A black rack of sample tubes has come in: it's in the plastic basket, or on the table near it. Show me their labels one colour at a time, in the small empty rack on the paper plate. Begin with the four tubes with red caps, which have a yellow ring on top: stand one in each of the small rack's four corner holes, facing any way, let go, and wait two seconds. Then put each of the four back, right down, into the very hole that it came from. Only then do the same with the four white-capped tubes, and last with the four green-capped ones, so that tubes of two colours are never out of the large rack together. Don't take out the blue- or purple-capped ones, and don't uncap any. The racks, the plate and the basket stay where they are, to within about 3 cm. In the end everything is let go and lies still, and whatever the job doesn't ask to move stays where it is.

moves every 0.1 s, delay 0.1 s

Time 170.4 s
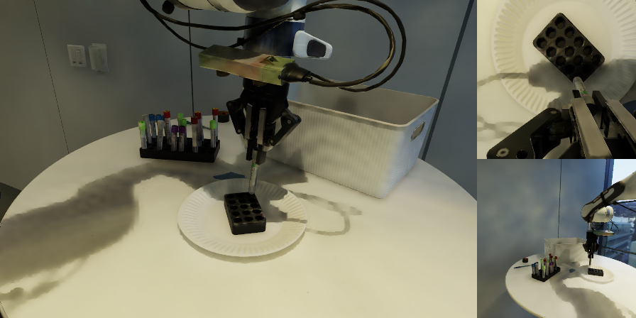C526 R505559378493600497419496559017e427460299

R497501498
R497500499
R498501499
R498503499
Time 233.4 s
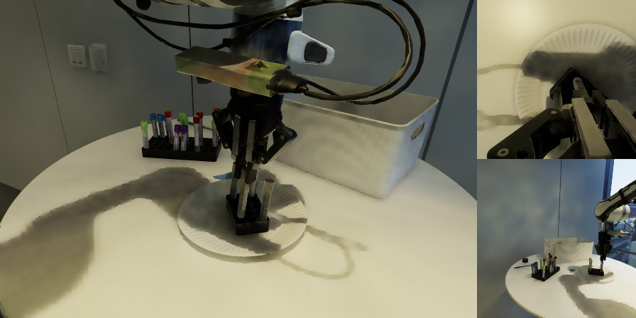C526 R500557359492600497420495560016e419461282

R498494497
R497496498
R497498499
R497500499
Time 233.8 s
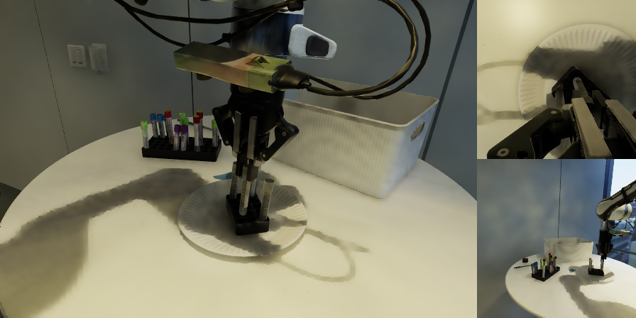C526 R500556358493600499420495559016e418462281

R498501500
hold
hold
hold
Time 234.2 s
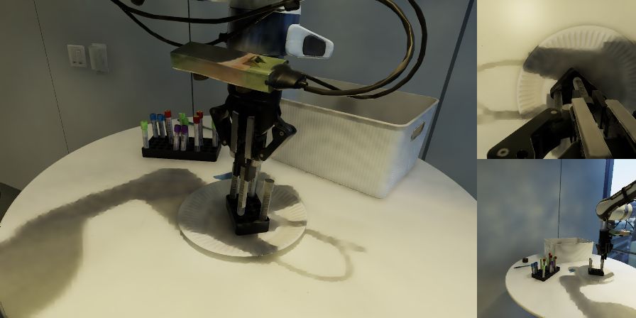C526 R500556358493600498419495559016e417462280

hold
R501503500
R502506500
R502507500
R503510500
R503511501
R504511502
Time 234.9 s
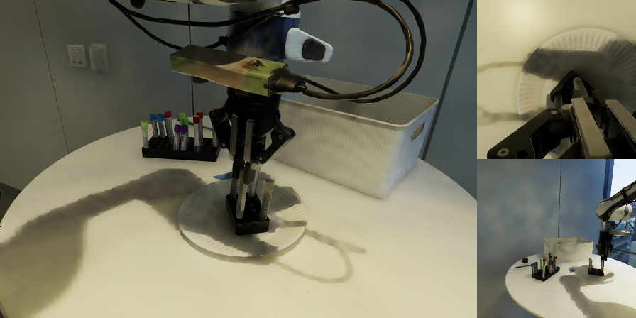C526 R499557357492600498420495559016e417462281

R505509503
R506506504
R506505504
R506505504
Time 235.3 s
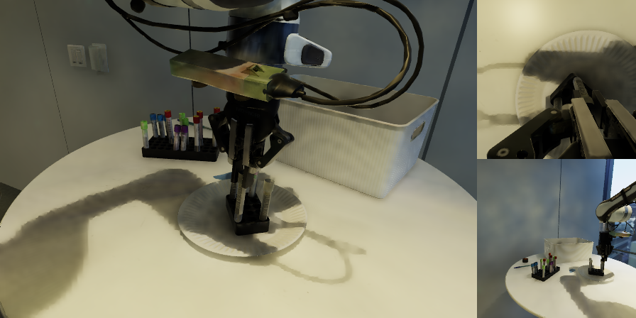C526 R499558357492600497420495559016e418461281

R505505503
R503504501
R502502501
hold
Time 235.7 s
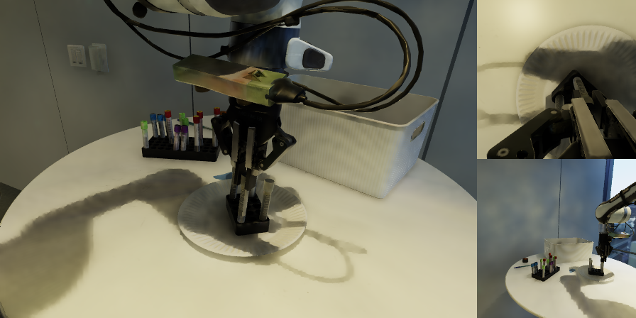C526 R500560358493600497420496560016e418461282

R501501500
R500503500
R500504500
R499507500
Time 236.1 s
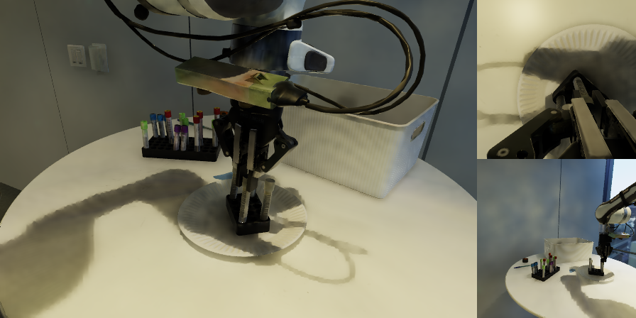C526 R500560358493600498420495560016e419461283

R499509501
R499508501
R498507501
R498506501
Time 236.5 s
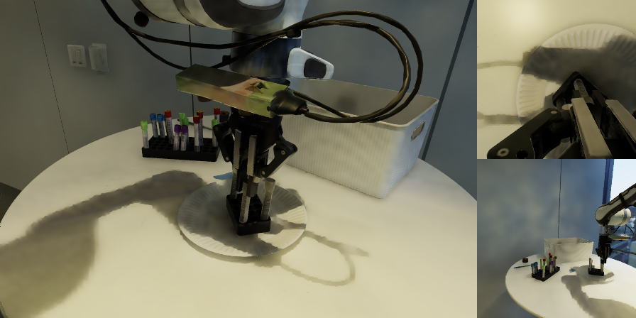C526 R501563358493600498420495560016e419461283

R499504501
R499502500
R499502500
R498502500
R498502500
R498502500
R498502500
R498502500
R498502500
R498502500
R498502500501500501515
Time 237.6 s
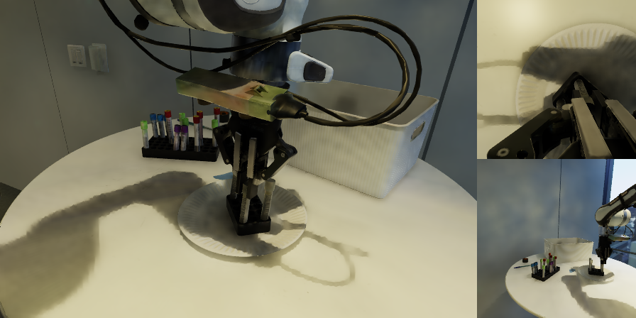C526 R501563358493600498420496559016e419461283

R498502500501500501515
R498502500501500501515
R498500501500500500506
R499497503
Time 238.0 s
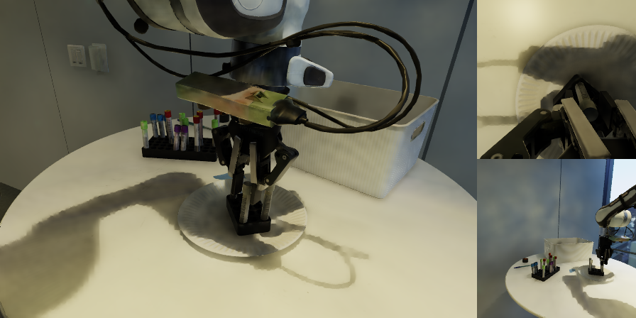C526 R500565357492600498420495559031e419461283

R500496503
R500496503
R500496502
R500496502
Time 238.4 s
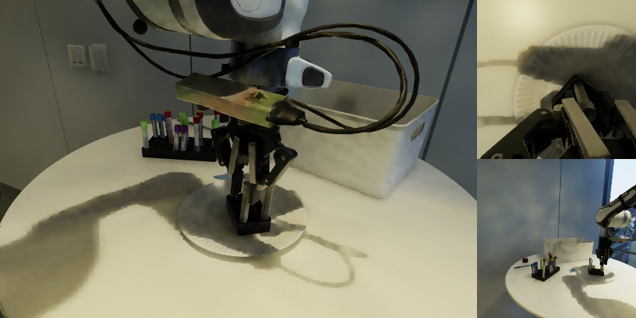C526 R500565357492600498419495559031e420461283

R500496501
R500497501
R498491499
R496484497499501501500
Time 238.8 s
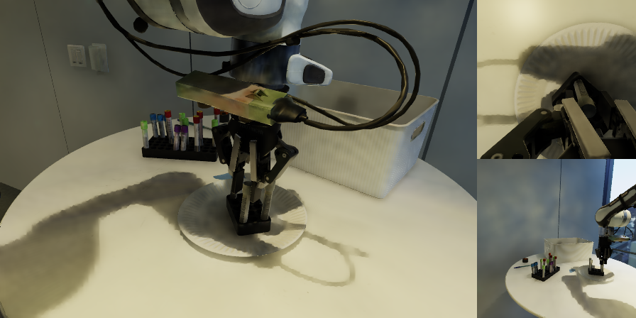C526 R501564358493600498419495559031e419461283

R495478497
R495473497
R497469504
R500467511499502500500
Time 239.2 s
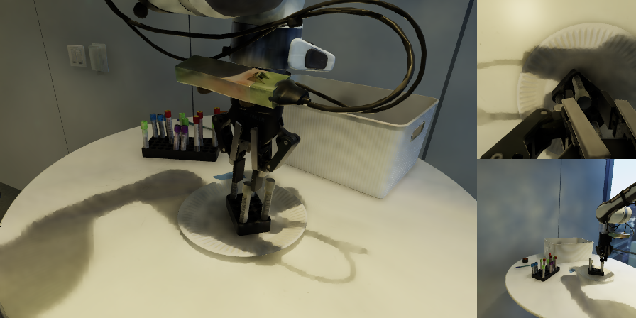C526 R501558358493600499419495559031e419461282

R504475524498504502500
R507484535498505503500
R510494540498506505500
R509501532497505505500
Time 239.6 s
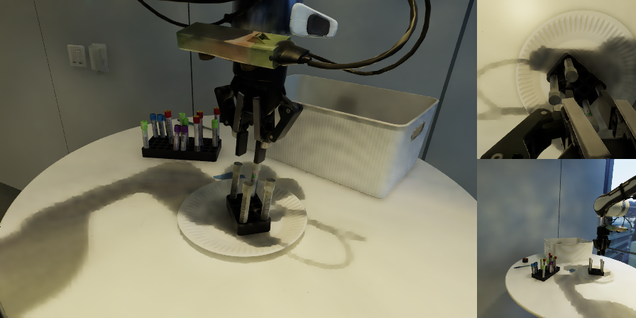C526 R502549366494600501421495561031e420461284

R510508529496504505500
R509510525496504504500
R508509523497504504500
R506508521497503504500
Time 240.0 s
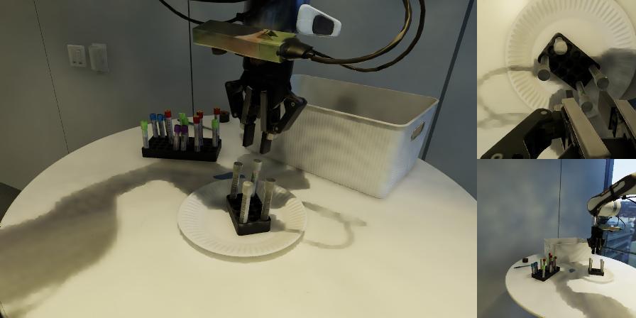C526 R505551373492600499423494563031e425460292

R505507517498503503500
R503508512498503503500
R501510508498502503500
R500512505498502502500
